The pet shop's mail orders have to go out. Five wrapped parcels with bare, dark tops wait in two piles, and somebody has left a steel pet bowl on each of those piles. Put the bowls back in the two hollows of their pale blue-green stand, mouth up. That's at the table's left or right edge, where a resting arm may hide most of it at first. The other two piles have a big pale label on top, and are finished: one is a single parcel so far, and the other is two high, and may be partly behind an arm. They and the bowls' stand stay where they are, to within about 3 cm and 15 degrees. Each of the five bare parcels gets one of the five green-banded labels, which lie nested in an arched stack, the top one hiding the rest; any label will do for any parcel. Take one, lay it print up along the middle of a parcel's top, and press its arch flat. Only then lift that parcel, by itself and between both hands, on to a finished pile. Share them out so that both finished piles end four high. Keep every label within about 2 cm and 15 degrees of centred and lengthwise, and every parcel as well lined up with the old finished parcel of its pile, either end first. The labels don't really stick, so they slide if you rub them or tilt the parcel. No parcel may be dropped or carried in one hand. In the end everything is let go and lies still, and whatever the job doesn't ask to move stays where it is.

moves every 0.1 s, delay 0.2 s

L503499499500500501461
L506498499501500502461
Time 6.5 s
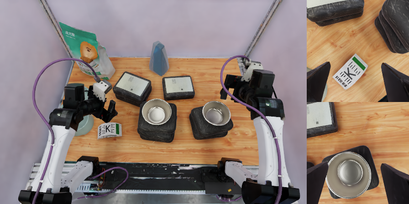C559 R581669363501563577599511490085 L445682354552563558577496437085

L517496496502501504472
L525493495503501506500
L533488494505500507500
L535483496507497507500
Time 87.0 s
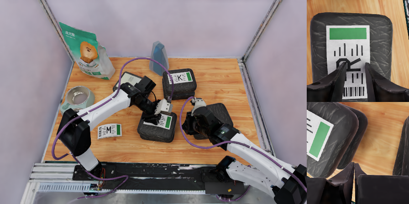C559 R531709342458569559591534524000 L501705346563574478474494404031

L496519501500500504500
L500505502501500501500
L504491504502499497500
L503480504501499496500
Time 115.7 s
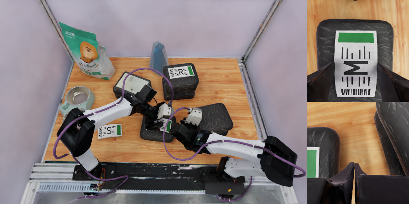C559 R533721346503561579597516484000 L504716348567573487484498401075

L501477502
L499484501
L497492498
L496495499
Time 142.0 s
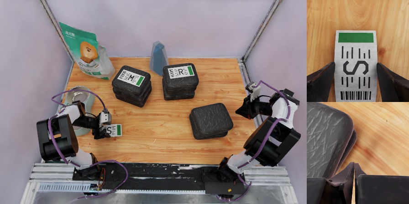C559 R598707362446565553579518558000 L437731347575566507511498401069

L500495501
L500491501
L503483501
L506475501
L517471502502499500490
L526470503503499500490
L538474502502498500490
L543478503502497499490
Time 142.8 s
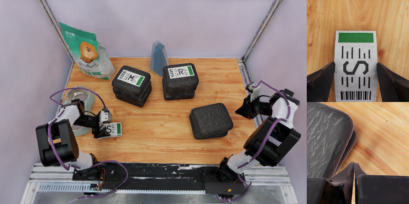C559 R598707362446565553579518558000 L439726347574566509511500401069

L538485503500495499490
L538486506500494499490
L538486510501493500490
L541485511502494500490
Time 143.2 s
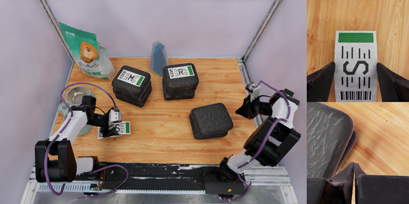C559 R598707362446565553579518558000 L452720345574566509509503400069

L541483513503493501490
L541483515504492501490
L542481516505492501490
L530482518506492500490
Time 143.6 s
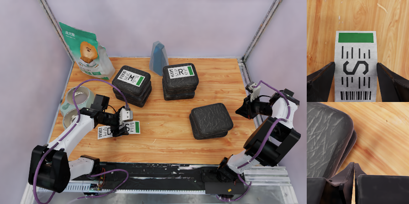C559 R598707362446565553579518558000 L465717344574566508509502400069

L531478522507492499490
L535475524508492499490
L544473523509493499490
L537477520508495499490
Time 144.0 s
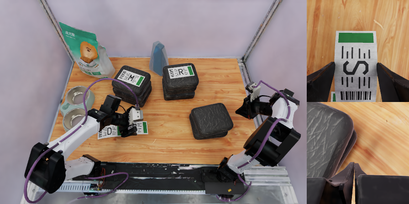C559 R598707362446565553579518558000 L474715344573568509511501401069

L536478521508494498490
L538477522508493498490
L546474521509494498490
L539475518509495497490
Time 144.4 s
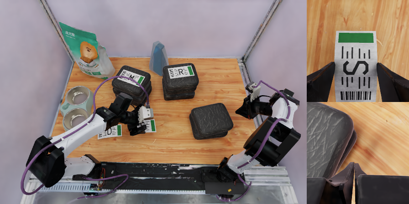C559 R598707362446565553579518558000 L484712345572569511512503401069

L538474520509494497490
L540474520509494497490
L549472519509494497490
L541475516509496496490
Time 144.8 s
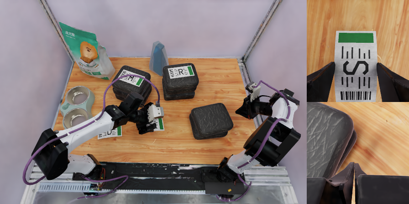C559 R598707362446565553579518558000 L495708346571570513513506401069

L539475517509495496490
L541474518509494496490
L550470518509494496490
L541475513508496496490
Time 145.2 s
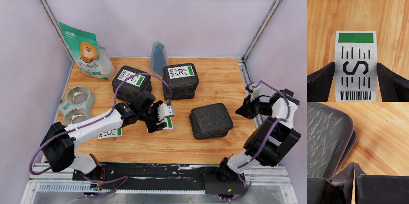C559 R598707362446565553579518558000 L505705347570570515513508401069

L539476513507495497490
L539476514507494497490
L549473515507495497490
L539478510506496497490
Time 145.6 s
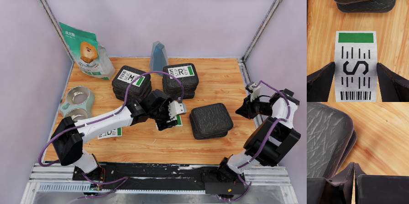C559 R598707362446565553579518558000 L516701348570569519514512402069

L537481509506496498490
L537483510506495498490
L548480511507495498490
L538484509506496497490
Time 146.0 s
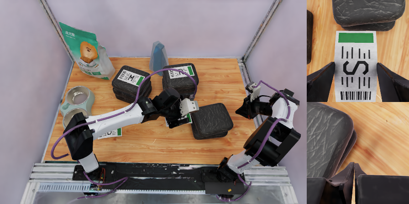C559 R598707362446565553579518558000 L528697349570569521515514402069

L537487508506495498490
L537489509506495498490
L549486510506495497490
L539489507506496497490
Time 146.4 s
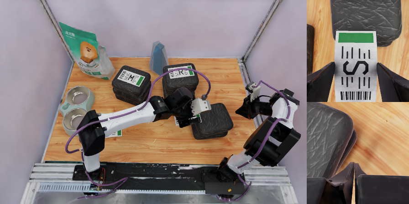C559 R598707362446565553579518558000 L539696350569569523515517403069

L537493506505496498490
L536494508505495498490
L543491510506495497490
L537493507506496497490
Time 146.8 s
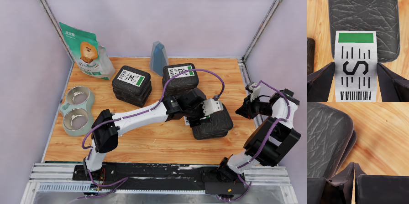C559 R598707362446565553579518558000 L550696350569568524516518403069

L529496505505496498490
L524495505505496498490
L524492507505496497490
L522492506505496497490
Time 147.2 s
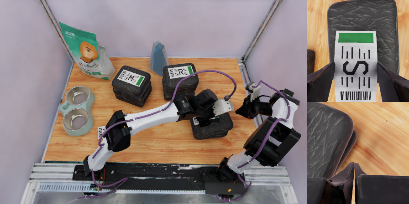C559 R598707362446565553579518558000 L560698351568568526516520403069

L519493504505496497490
L517493503505496497490
L515492504505496497490
L515491505505497497490
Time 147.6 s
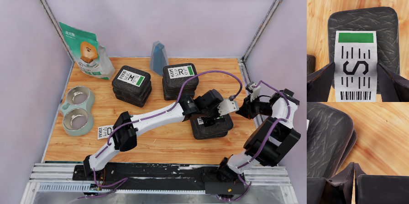C559 R598707362446565553579518558000 L565698352568568527517522404069

L515492505505497497490
L514493505505497497490
L512493503504497497490
L510492503504497497490
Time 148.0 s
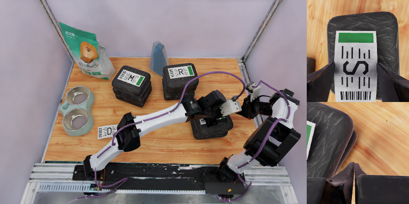C559 R598707362446565553579518558000 L568699352568568528517523404069

L508490503504497496490
L508489503504497496490
L508489503504497496490
L508489503504497496490
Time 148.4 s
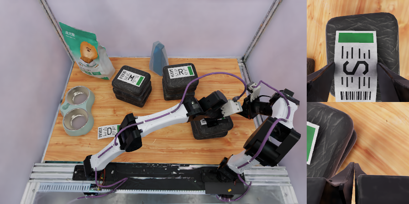C559 R598707362446565553579518558000 L568700352567568528517523404069

L508490503504498496490
L507492503503498496490
L505495503502499497490
L504496503
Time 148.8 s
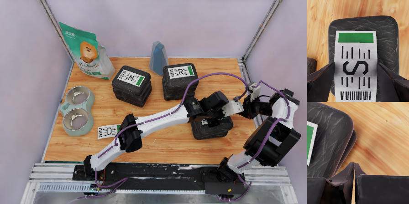C559 R598707362446565553579518558000 L569698352567567531519525405069

L503498502
L502499501
hold
hold
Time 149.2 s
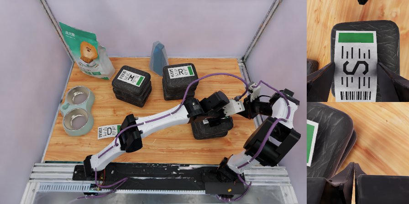C559 R598707362446565553579518558000 L570697353569565533521526406069

hold
L500502502497500499490
L500504503493501499490
L501511504486501497490
L501517502480502496490
L496522503479501498490
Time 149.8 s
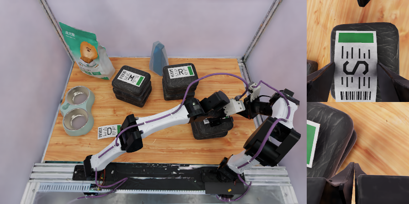C559 R598707362446565553579518558000 L572697353570564532521524405069

L495521501481501499490
L496513497486502500490
L498507492491503500490
L498499492497503501514
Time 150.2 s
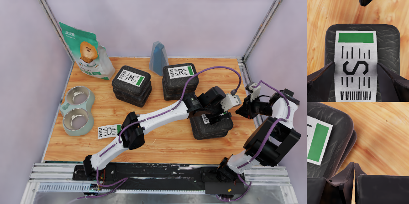C559 R598707362446565553579518558000 L572702355572566523523509403069

L496495494502502503514
L495487495508502504512
L494480499514501506500
L494485497514502507500
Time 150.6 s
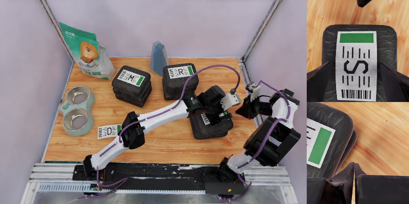C559 R598707362446565553579518558000 L572701355573565521523506403081

L494490495511502507500
L492502496506501507500
L490509499503501507500
L491508500502500506460
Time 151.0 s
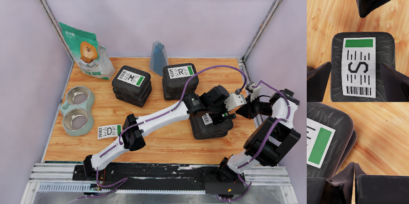C559 R598707362446565553579518558000 L573693354573562528522517404081

L492508499501501506460
L492510498501501505461
L492513497500501505488
L491527496500501507492
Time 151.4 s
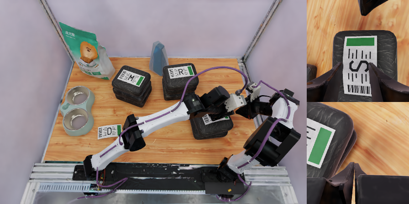C559 R598707362446565553579518558000 L573694354572563529522519404041

L489532495500501507500
L492521496501501504500
L489517493501502505500
L483529491499502510500
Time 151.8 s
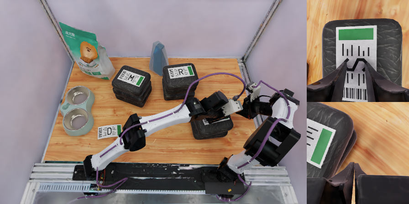C559 R598707362446565553579518558000 L571705354568568528521519404031

L479539489498502513500
L479539490497502514500
L479539489497502515500
L484525492497502511500
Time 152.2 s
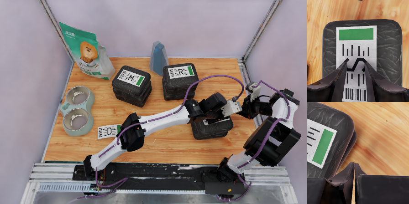C559 R598707362446565553579518558000 L572705354570566529522520404031

L490510495498502507500
L492505496499502505500
L493491497499501503500
L496477498499501500500
L497474499500501499500
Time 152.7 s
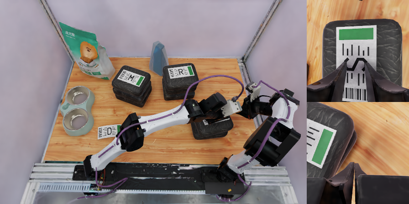C559 R598707362446565553579518558000 L571705354569566530522520404030

L489479498496497496500
L479494496492493496500
L466500494487488493500
L463483493487485485500
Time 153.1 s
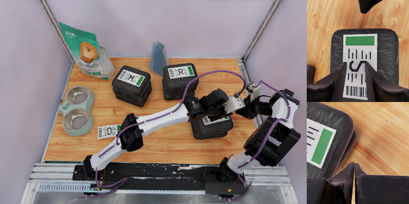C559 R598707362446565553579518558000 L572699354571563530524519405030

L457471495487483479470
L456472499487481477470
L471472504491485479482
L473475504491485479500
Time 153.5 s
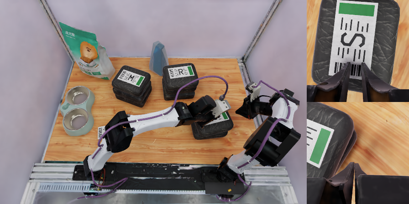C559 R598707362446565553579518558000 L559705349570565530536505407009

L471481502491485479500
L471487500492488484500
R500501500 L474492502492488484500
R499502500499499500500 L481493505493487482500
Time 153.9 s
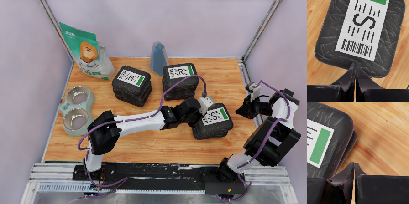C559 R598707362446565553579518558000 L549705348574558534549489414000

R497508500497497501500 L483507504495489486500
R496513500495495501500 L488511505497492490500
R496517501494494501500 L496506507499494491500
R496517501493494501500 L498501507501496493500
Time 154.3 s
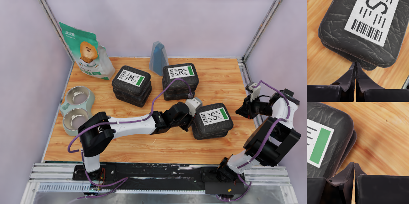C559 R598707362446565553579518558000 L543710347576554537556477420000

R494515502494494501500 L498506507501497496500
R494512502495495501500 L497511506
R495510502496495501500 L497515506
R495511502496495501500 L495519505
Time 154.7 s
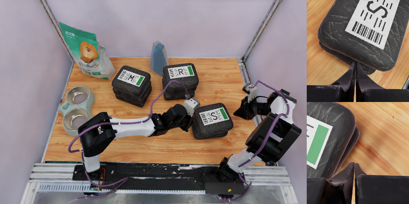C559 R597712361443568547577522560000 L544709348579548539556473422000

R495511502496495501500 L494520504
R496508502497496501500 L493516503
R494507502498497500500 L495514504
R493506501498497500500 L498512504
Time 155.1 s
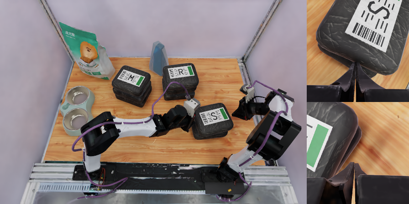C559 R596714361441568544575525562000 L545712348579547540556473422000

R494505501498498500500 L497511504
R495505501 L497509504
R497505500 L497504503
R498505500 L497501503
